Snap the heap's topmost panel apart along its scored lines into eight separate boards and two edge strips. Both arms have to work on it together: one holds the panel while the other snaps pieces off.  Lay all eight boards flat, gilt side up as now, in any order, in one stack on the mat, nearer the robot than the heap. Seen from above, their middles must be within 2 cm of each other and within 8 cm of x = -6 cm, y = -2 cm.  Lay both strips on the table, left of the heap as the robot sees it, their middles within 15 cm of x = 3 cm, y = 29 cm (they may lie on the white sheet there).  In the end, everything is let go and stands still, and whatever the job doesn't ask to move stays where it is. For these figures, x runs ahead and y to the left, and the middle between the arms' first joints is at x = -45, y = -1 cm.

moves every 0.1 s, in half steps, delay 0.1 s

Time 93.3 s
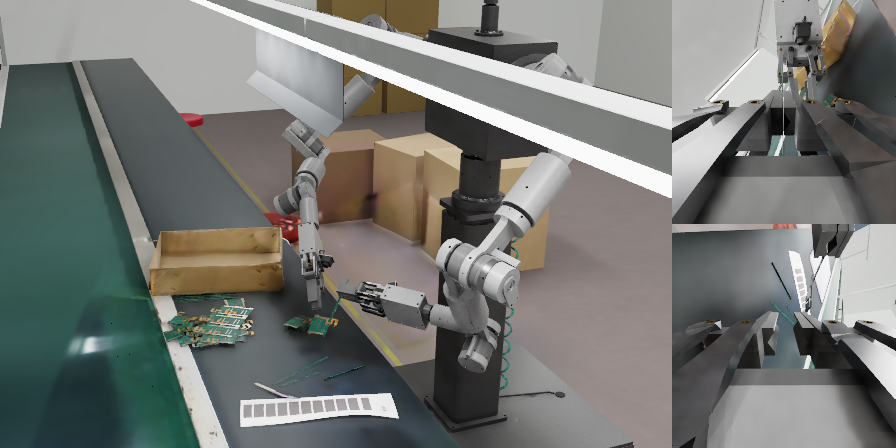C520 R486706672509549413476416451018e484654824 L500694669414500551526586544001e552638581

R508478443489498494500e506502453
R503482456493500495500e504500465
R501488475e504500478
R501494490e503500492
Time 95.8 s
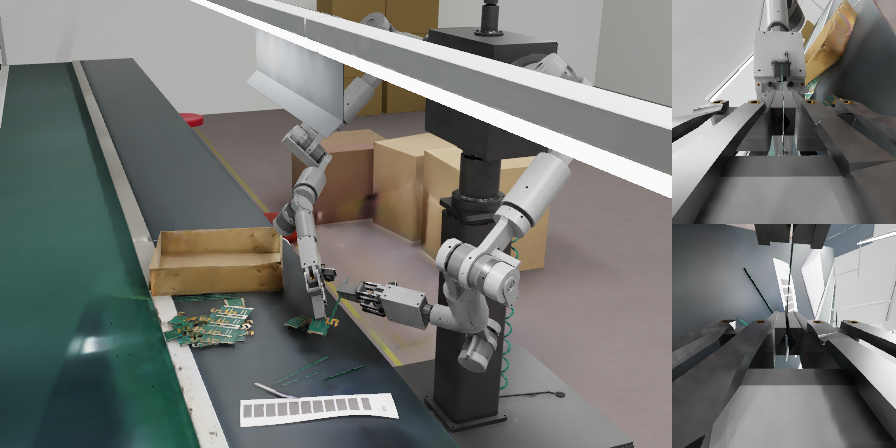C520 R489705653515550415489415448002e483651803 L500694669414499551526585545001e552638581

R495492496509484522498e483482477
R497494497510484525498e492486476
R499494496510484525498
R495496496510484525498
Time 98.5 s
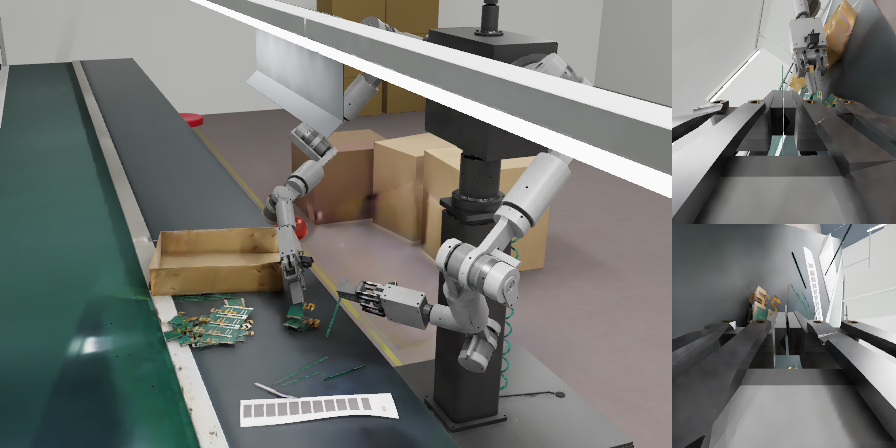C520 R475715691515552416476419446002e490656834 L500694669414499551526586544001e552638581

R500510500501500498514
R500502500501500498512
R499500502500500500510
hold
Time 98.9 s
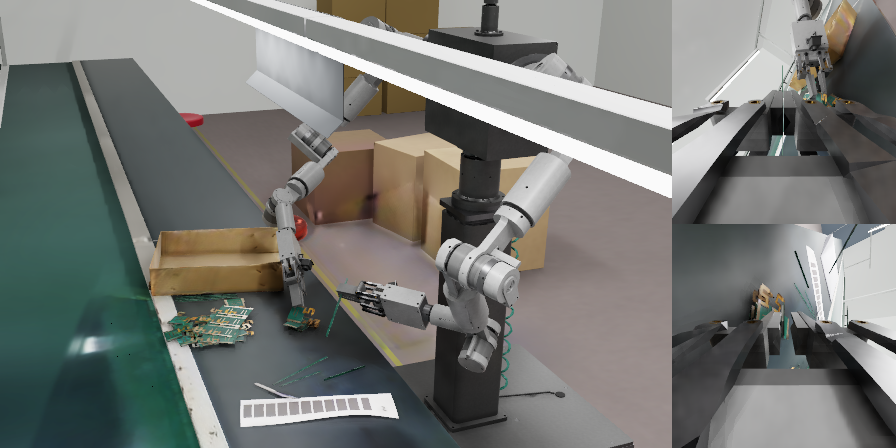C520 R475716691515552416475419446012e491657834 L500694669414499551526586544001e552638581

hold
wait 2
R505500510
R510500520
R511502523
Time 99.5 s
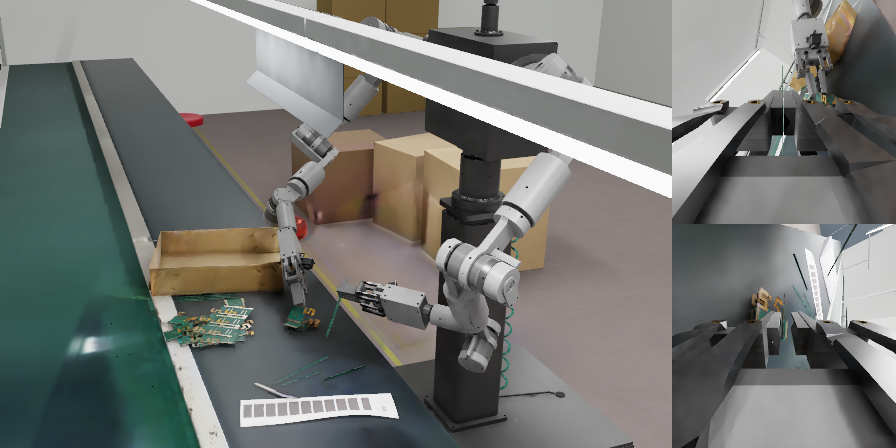C520 R477716693516551416476419446012e490656837 L500694669414499551526586544001e552638581

R511472523500500500508
R510440525500502500508
R516430540499500502506
R523428555
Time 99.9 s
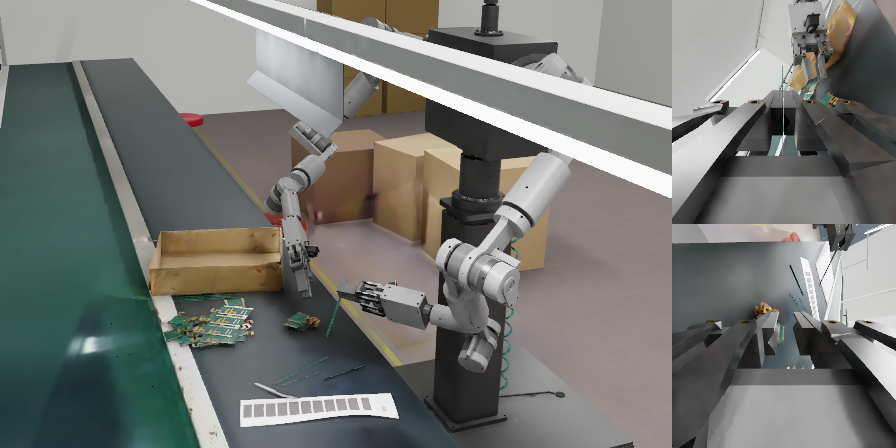C520 R479705698515551415475419447018e490654844 L500694669414499551526586544001e552638581

R513462534
R500496511
hold
hold
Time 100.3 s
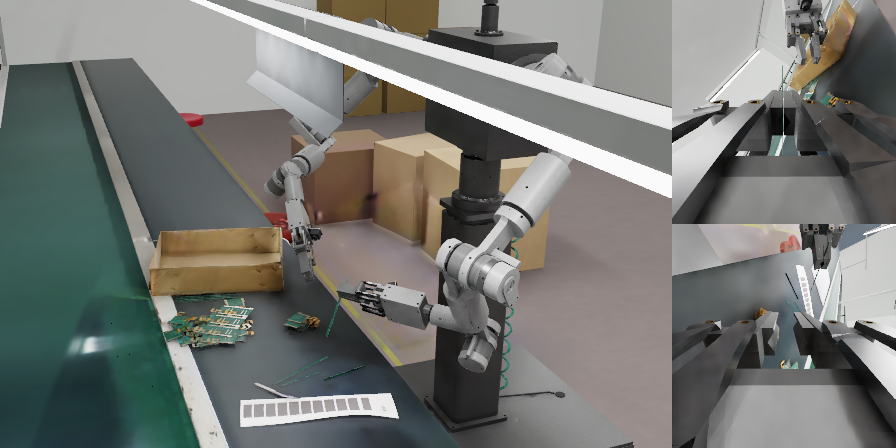C520 R480700703515551415475419447018e488652850 L500694669414499552526586544001e550637581

hold
L503500510500504500500e495496502
L511504529495518502500e476484506
L522512546488536504500e454466509
L531522551482550504500e436446513
L540540538473560503500e424430517
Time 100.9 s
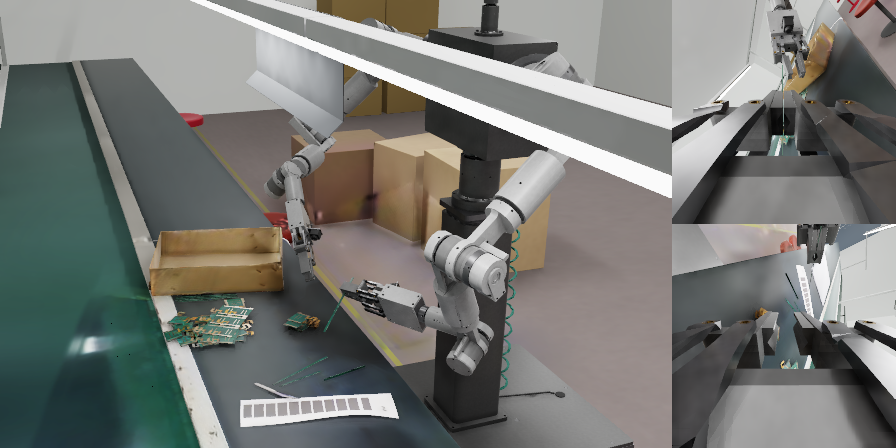C520 R480700703515551415475419447018e488652850 L506699678433505574536590526001e541629583

L540558506463562504500e420418520
L534572463453560502500e422406521
L519580416447556500500e429398519
L498576374442548501500e438398518
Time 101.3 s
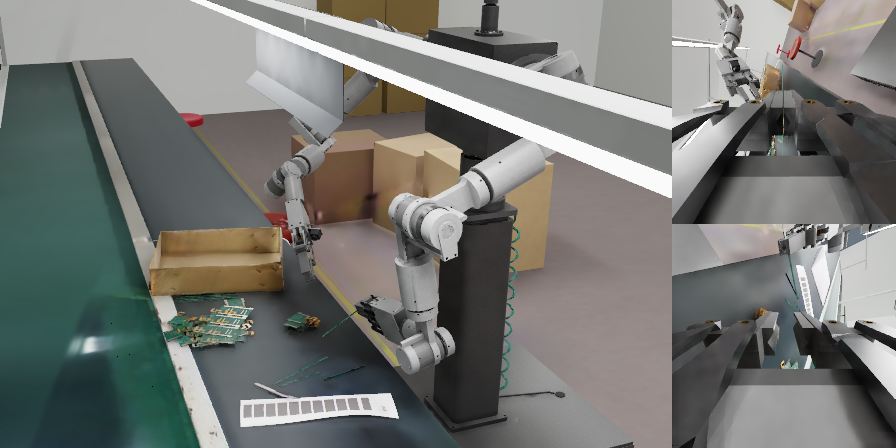C520 R480700703515551415475419447018e488652850 L513713671467531589538591483001e528613587

L480560353442536501500e452402517
L470538353449526501500e463414514
L467520373461518503500e475434510
L477508422478510503500e487462506
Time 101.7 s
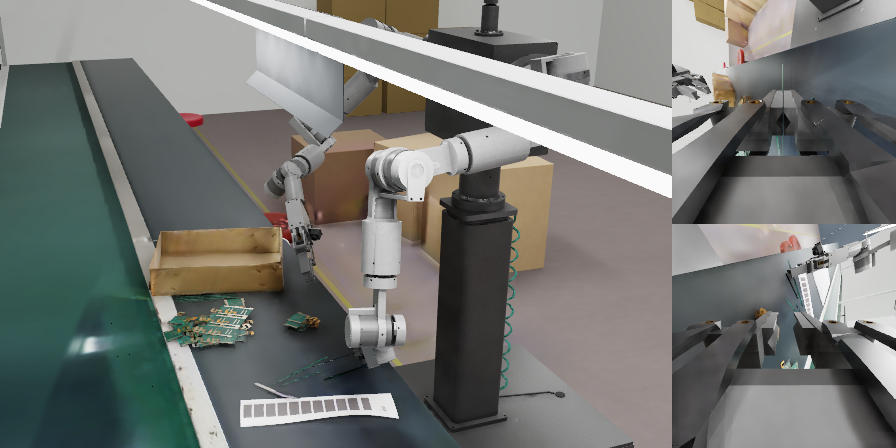C520 R480700703515551415475419447018e488652850 L508723640484563576530577443001e520597590

L492502469491504501500e495484502
L499498496
hold
hold
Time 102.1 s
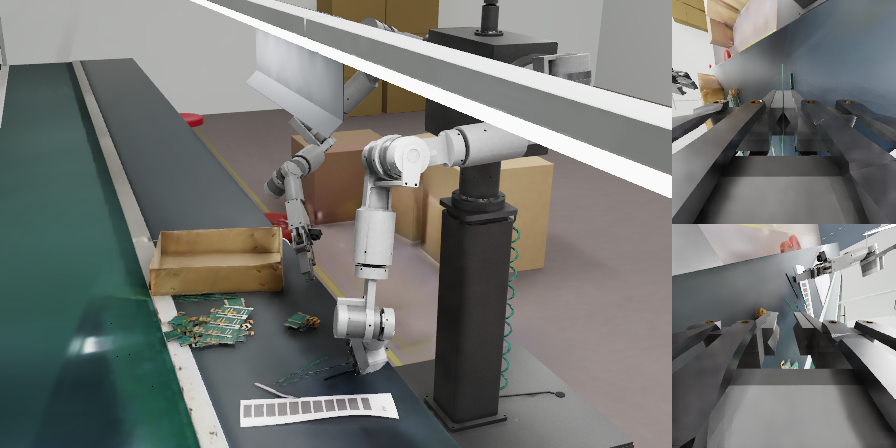C520 R480700703515551415475419447018e488652850 L507723637486565574529575440001e519593590

hold
L500502500
L500504500
L500506500
L500506500
L500506500
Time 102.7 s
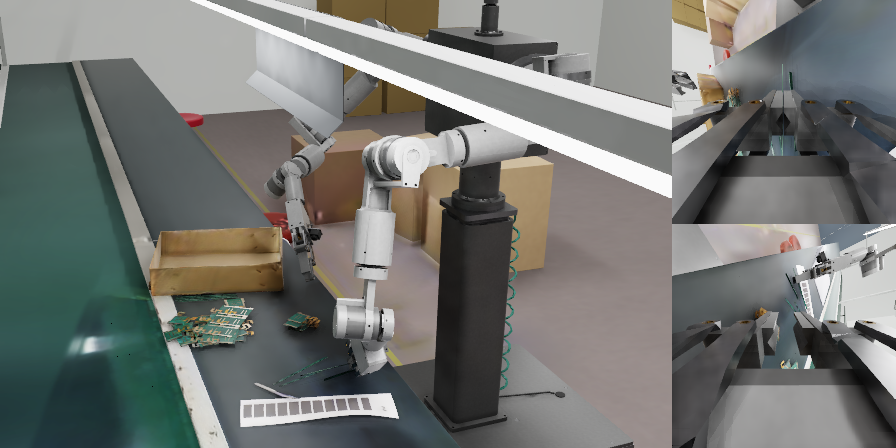C520 R480700703515551415475419447018e488652850 L507724637486566574529574440001e519594590

L500504500
L500504500
L499504502
L500506500
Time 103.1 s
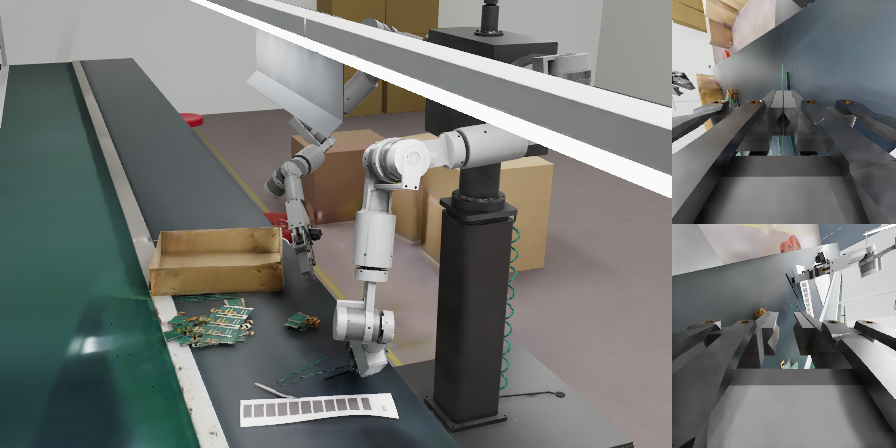C520 R480700703515551415475419447018e488652850 L507725637486566574528574440001e519595590

L500506500
hold
hold
L500504500
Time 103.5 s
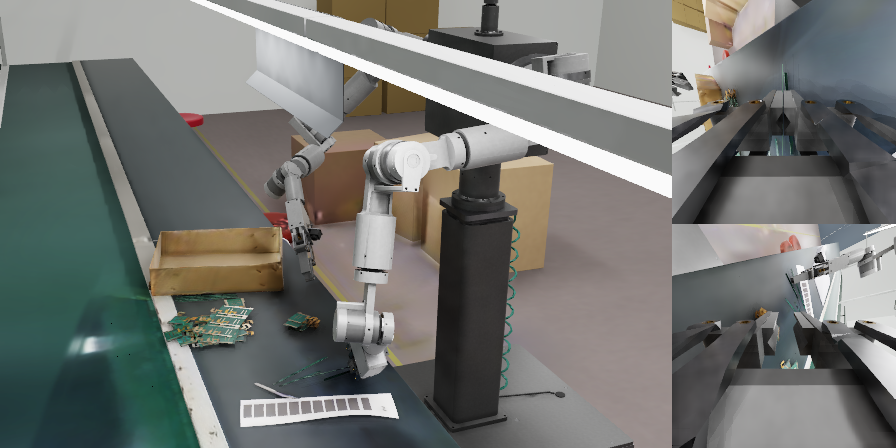C520 R480700703515551415475419447018e488652850 L507726637486566574528574440001e519596590

L500506500
L500500500
L500500500
L498500499
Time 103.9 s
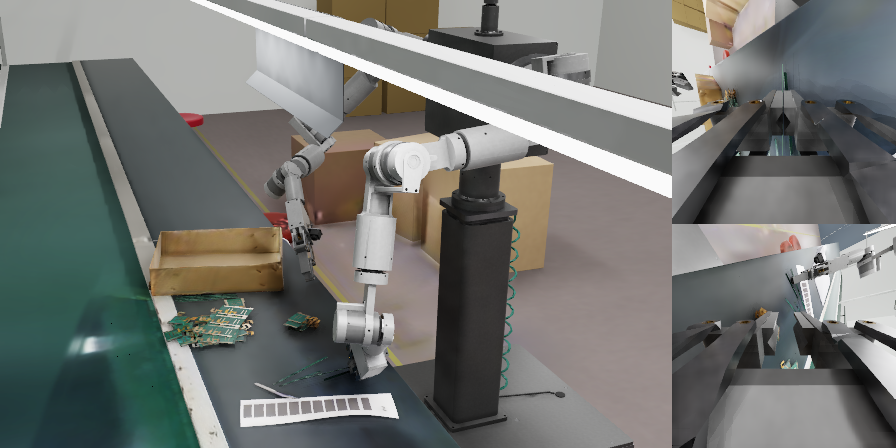C520 R480700703515551415475419447018e488652850 L508726637486565574529575440001e519596591

L501498498
hold
L495498507
L493498514
L491498520
L489498524
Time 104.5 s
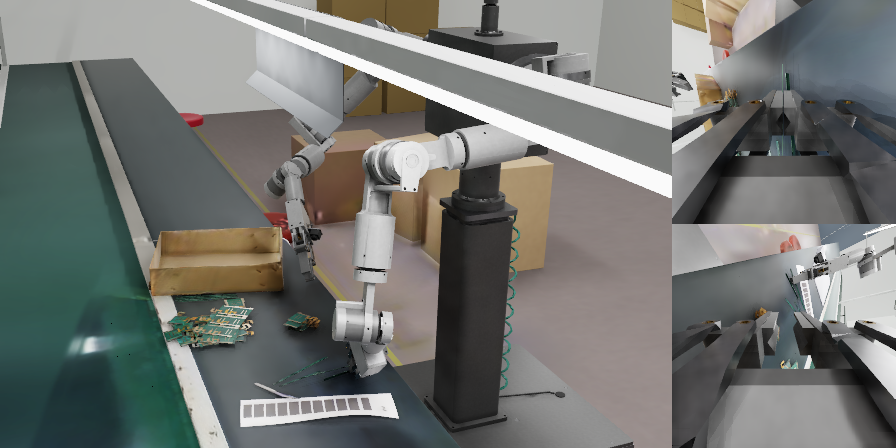C520 R480700703515551415475419447018e488652850 L507726639486566574529574440001e519596592

L490500522
L500498500504502499500
L510496484506502500500
L514498479504502499500
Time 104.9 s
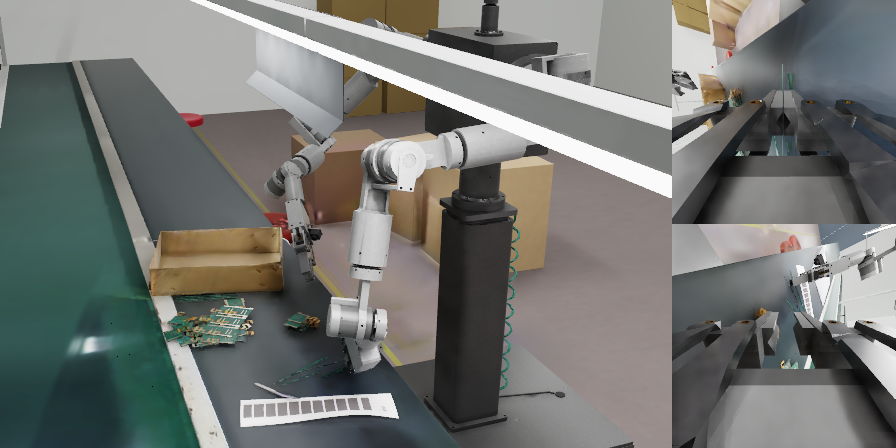C520 R480700703515551415475419447018e488652850 L506725640486564576528576441001e519596592

L511498481504502499500
L510498484504502499500
L509498486504502499500
L506498489
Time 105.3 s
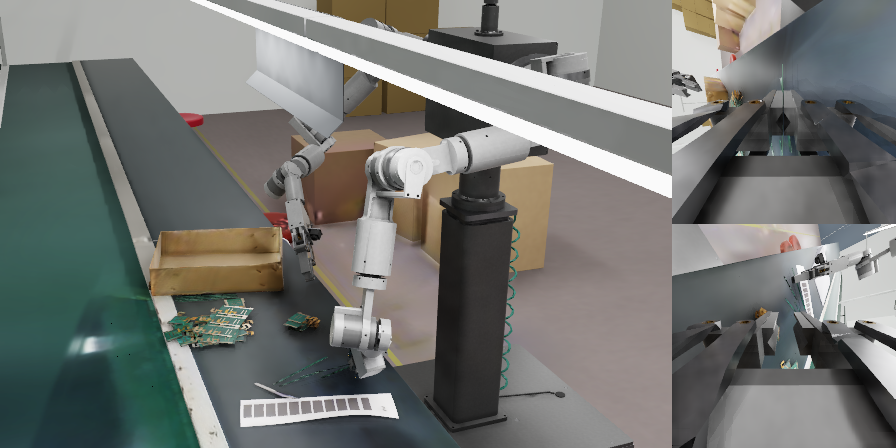C520 R480700703515551415475419447018e488652850 L508724637488561578527578443001e521599589

L508500488503502499500
L508498490504502499500
L506500489
L506500489503502499500
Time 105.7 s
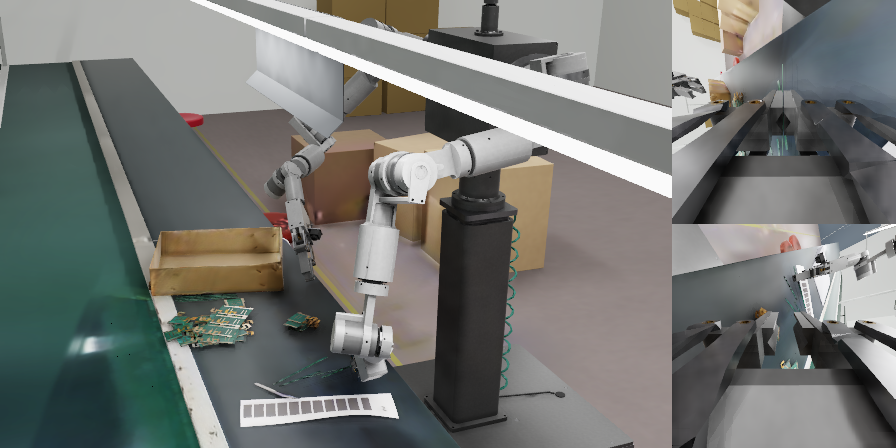C520 R480700703515551415475419447018e488652850 L509724635489559580527579445001e522600587

L505498491
L505498493502500501500
L504500495
L505500493502502501500
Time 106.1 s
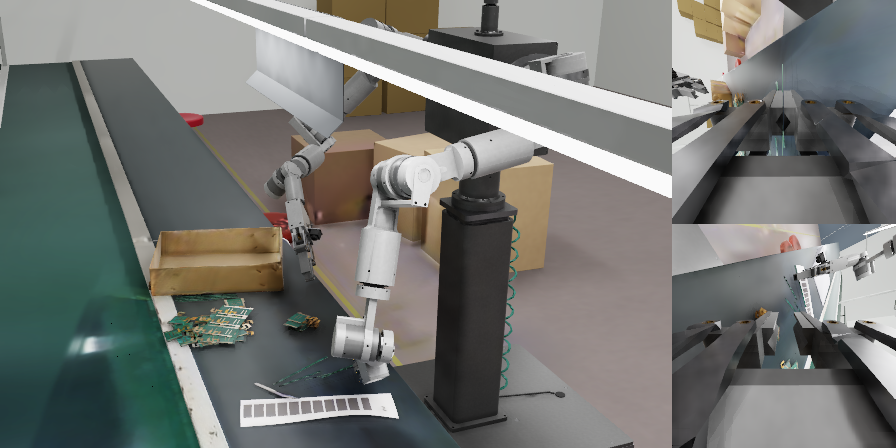C520 R480700703515551415475419447018e488652850 L510724633489558580527580446001e523601586

L505498493
L504500495
L503500497503500499500
L503500497
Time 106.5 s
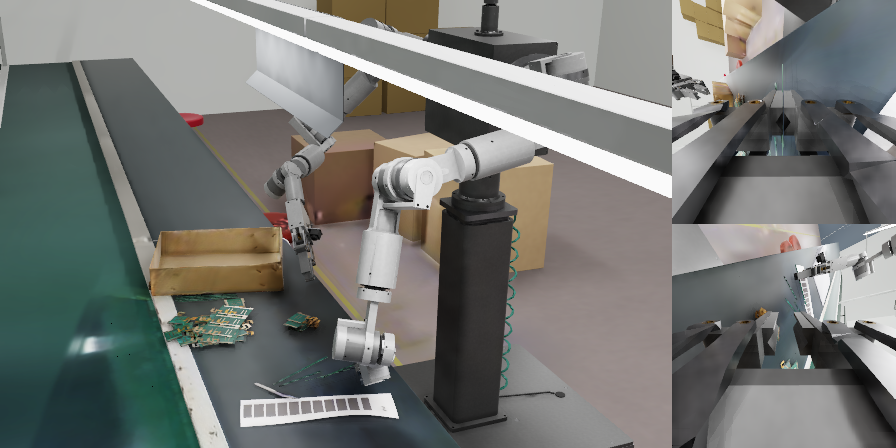C520 R480700703515551415475419447018e488652850 L511724632490557581526580447001e523602585

L504500495
L501500496
L501500496502502501500
L504500495
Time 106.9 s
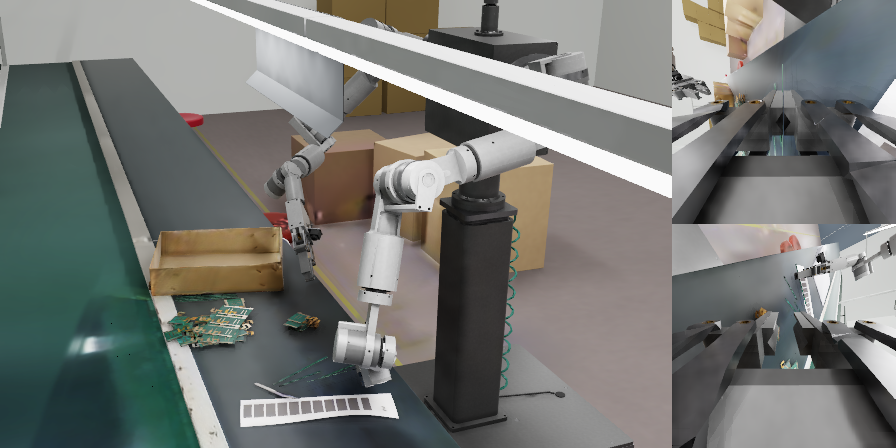C520 R480700703515551415475419447018e488652850 L511723631491556582526581447001e524603584

L504500495
L503498497
L503500497
L501500496503500499500
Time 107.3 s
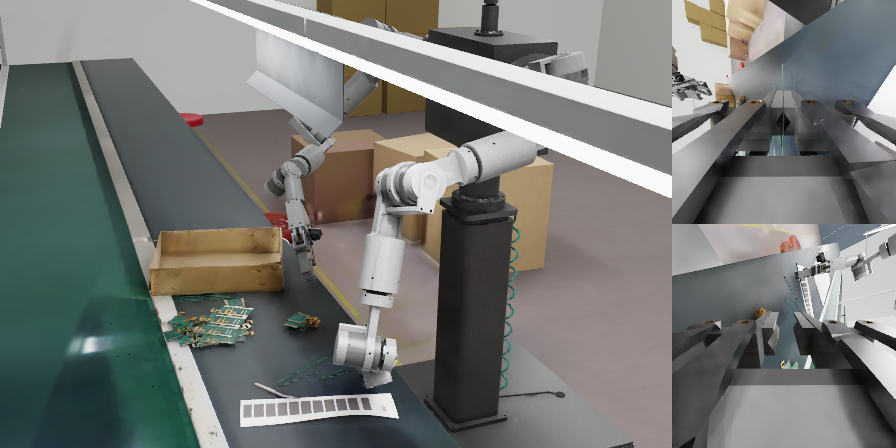C520 R480700703515551415475419447018e488652850 L512723630491556582526581448001e525604583

hold
hold
hold
hold
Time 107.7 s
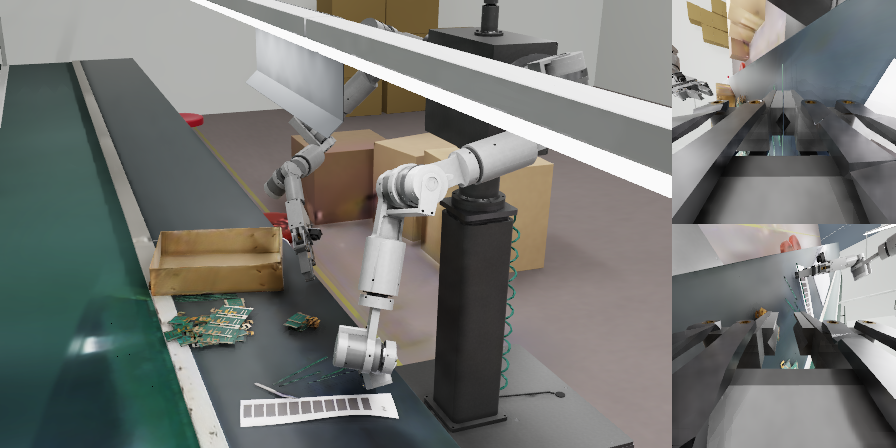C520 R480700703515551415475419447018e488652851 L512723630491555583526581448001e525605583

hold
R500492506 L501506498
R499486510 L501510498
R497484514 L501502503500500500514
R495482520 L498494506500500500512
R496482518 L499494504500500500510
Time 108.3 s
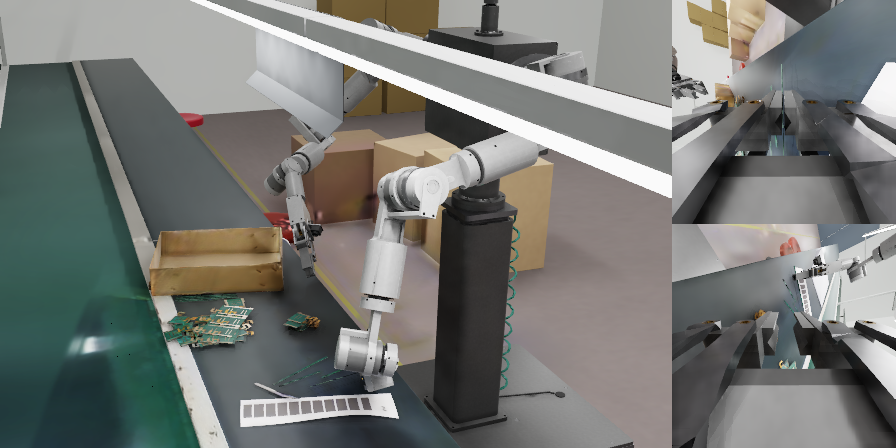C520 R480697706515551415476419447018e488650853 L513724630491555583527581449010e526606583

R497484516 L501496492
R498482518 L506498479
R497480520 L509498474
R497486516 L507498481
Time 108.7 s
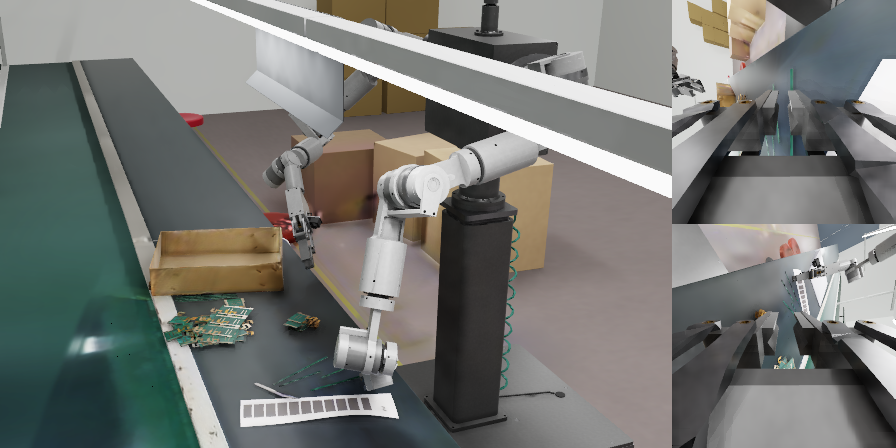C520 R480693710515551415476419447018e487648857 L513723627491555583526582449011e526604582

R499490510 L505488487500500500509
R499488510 L502478488500500500509
R498488512 L502474488500500500507
R498490512 L502474488
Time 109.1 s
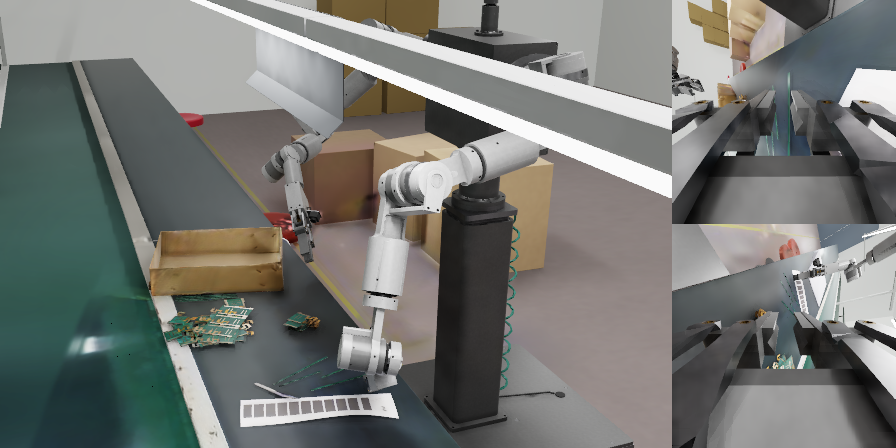C520 R479690712515551415476419447018e486647859 L514720624491555583527581448018e526602579

R499490510 L502476488
R497490508 L501480490
R498494506 L501486492
R498496506 L499486496500500500540
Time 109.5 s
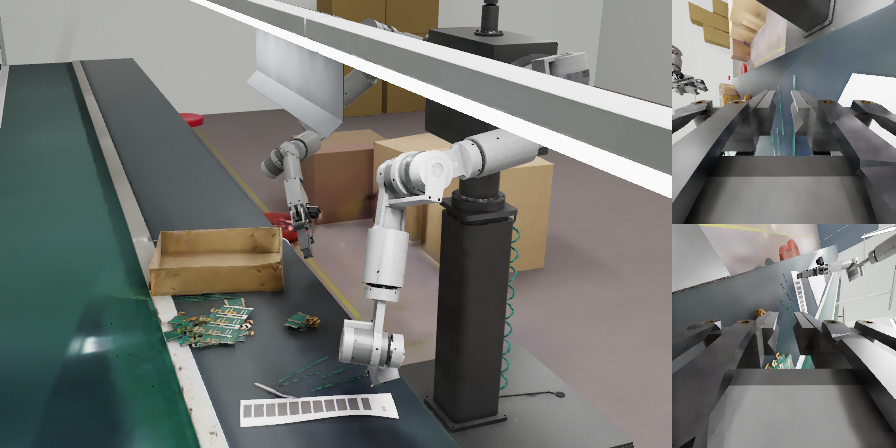C520 R479688714515551415476419447018e486645861 L515715622491555583527581448018e525598578

R500494506 L500482500500500500540
R499494504 L500482500500500500540
R499496504 L498484499500500500526
R501496504 L498486499499500502514
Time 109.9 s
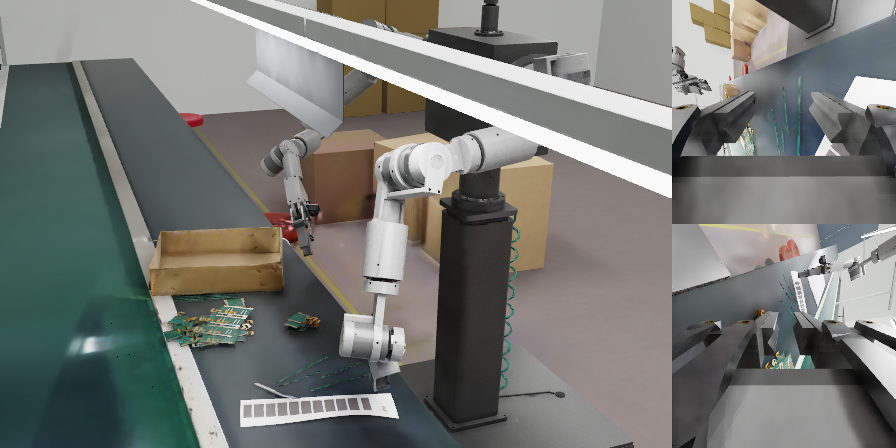C520 R479687715515551415476419447018e486645862 L515712622491555583527581449068e524594578

R499496504 L498488499499500502506
R499498504 L500490500
R501498503 L500490500
R499498502 L500492500
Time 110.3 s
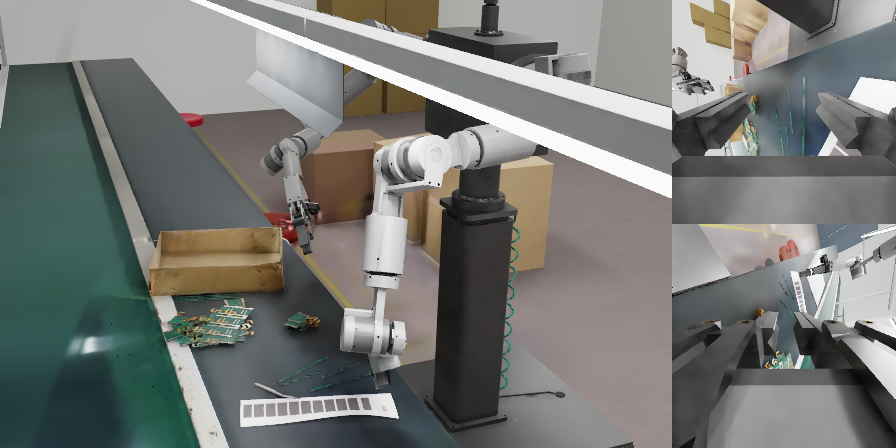C520 R479687716515551415475419447018e485644863 L515709622491555583526582449072e523592577

R499498502 L498492499
R499498502 L498492499
R499498502 L500494500
R499498502 L500494500
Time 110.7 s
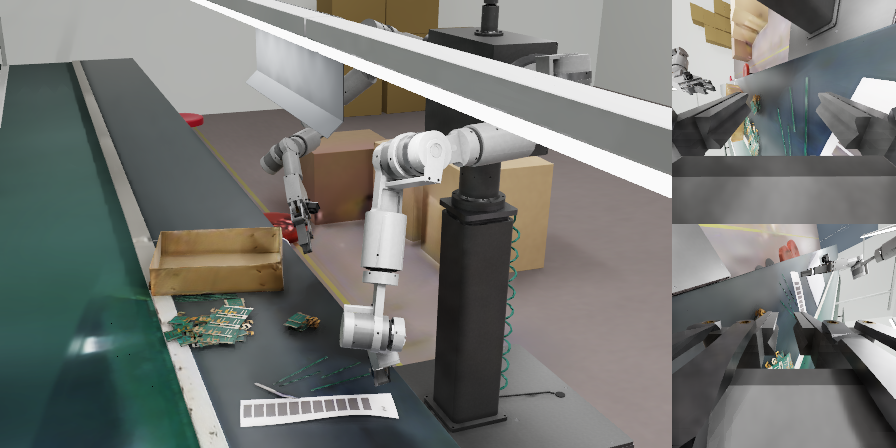C520 R479686716515551415476419447018e485644863 L515708622491555583526582449072e523590577

L500494500
R501498503 L500496500
L501496498
L501496498
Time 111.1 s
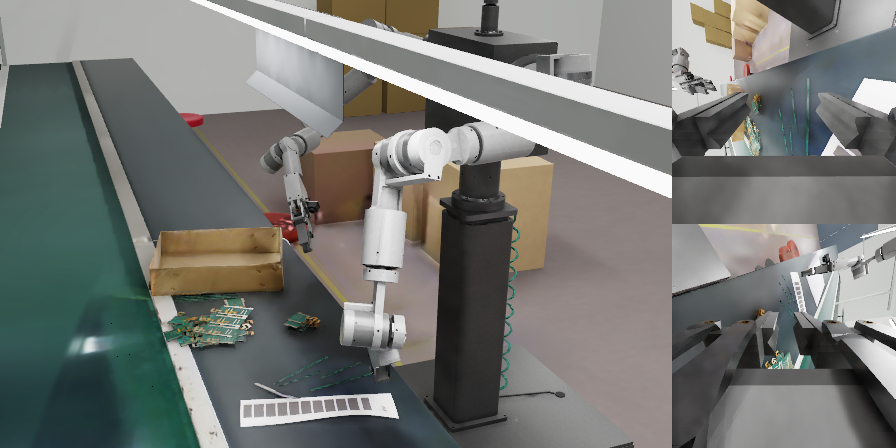C520 R479686716515551415476419447018e485644864 L515706622491555583526582449072e523589577

R499498502 L500496500
L500494500
L500494500
R499498502 L498496499
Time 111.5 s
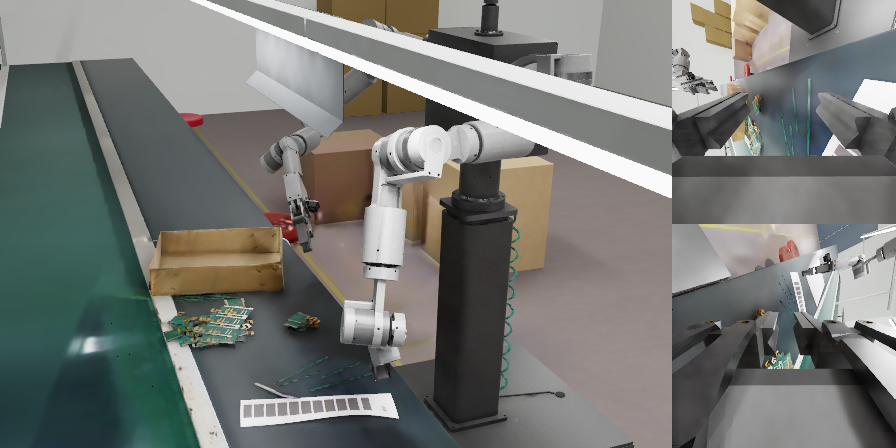C520 R479686716515551415475419447018e485644864 L515705622491555583526582449072e523588577

L500496500
L500496500
R499498502
hold
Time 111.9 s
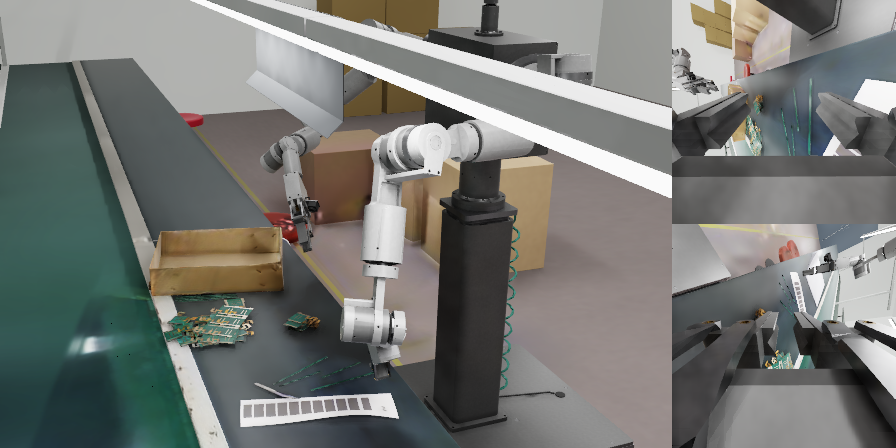C520 R479685717515551415475419447018e485643864 L515705622491555583526582449072e523587577

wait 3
L497498503e500502500
L484498515504496501500e499504502
L466500530507490505500e501510504
L453500543507484505500e499510508
L438498554509480505500e499508510
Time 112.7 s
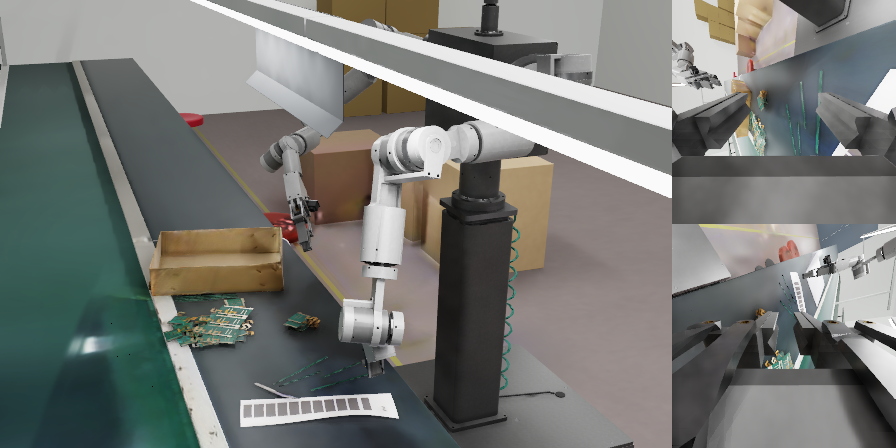C520 R478685717515551415475419447018e485643864 L508704628484552584527584453072e522588578

L424494564513476507500e499514510
L418490568513472505500e498516512
L411488570516468503500e497516514
L405484570518462502500e499520515
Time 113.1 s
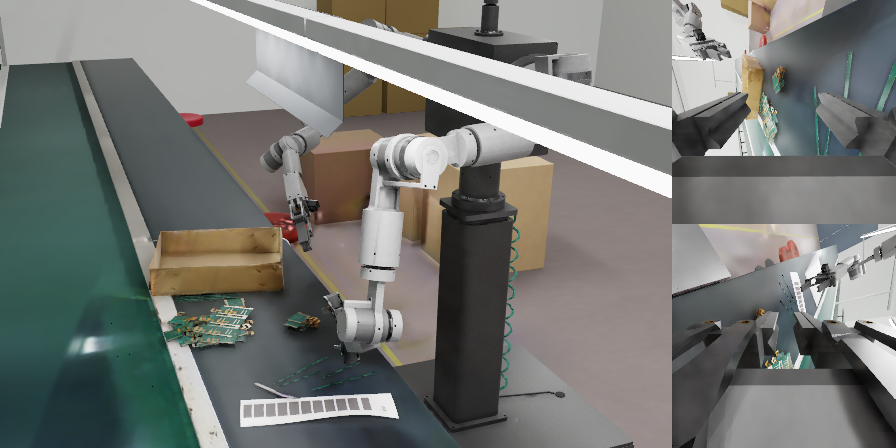C520 R478685717515551415475419447018e485643864 L490702642464542583532589468072e522591581

L404484566520460499500e499520515
L406484560519458494500e500520517
L410486555520454490500e500520517
L418490545524454485500e502524518
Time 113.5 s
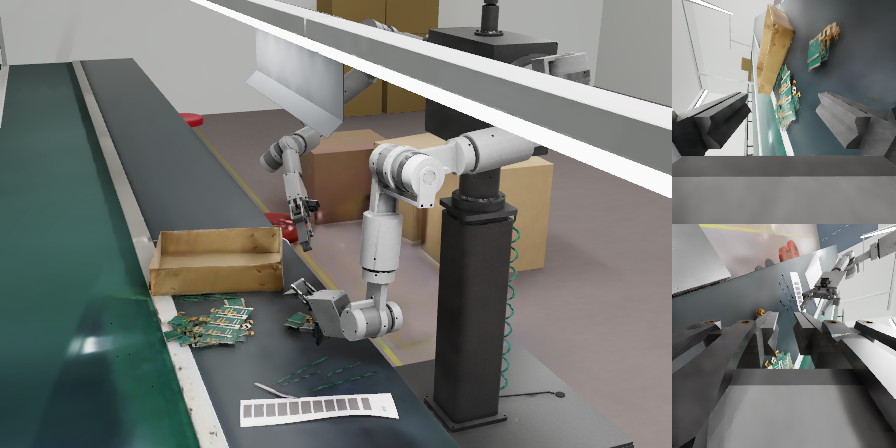C520 R478685717515551415475419447018e485643864 L466698657437531571543590498072e522596584

L426494540526454482500e502524518
L439502534525454477500e503524516
L454512528527454473500e503524516
L469522527526456469500e505526517
